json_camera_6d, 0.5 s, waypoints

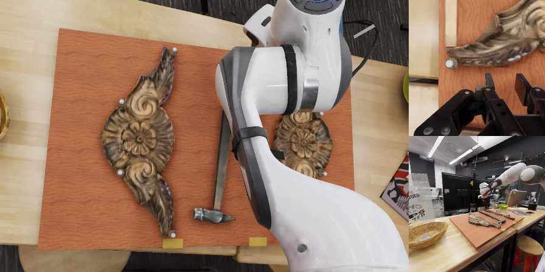R 163 -126 722, 8 15 99, -3 99 -15, 33. Camera 732, 24 -13 -96
{"arm": {"position": [0.163, -0.126, 0.722], "rotation": [0.997, 0.016, -0.079, -0.028, 0.988, -0.153], "gripper": 0.033}}

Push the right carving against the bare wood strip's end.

{"arm": {"position": [0.164, -0.124, 0.723], "rotation": [0.997, 0.015, -0.081, -0.026, 0.990, -0.140], "gripper": 0.033}}
